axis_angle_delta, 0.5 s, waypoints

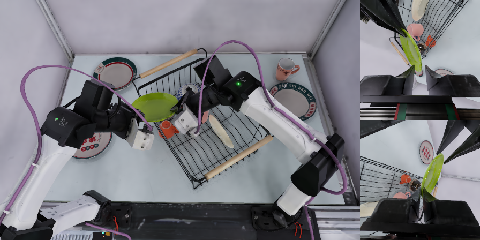R 257 52 278, -9 79 -61, 44 58 69, 5. L 224 162 294, 39 -59 -71, -70 31 -65, 30. Camera -176 13 958, 51 3 -86, 2 -100 -2

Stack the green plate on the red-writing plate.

right position: 0.0 -0.1 0.0; rotation: -0.73 0.25 -0.64 0.5; gripper: 0.0
left position: 0.2 -0.2 -0.8; rotation: -0.06 0.77 0.63 0.9; gripper: 0.0
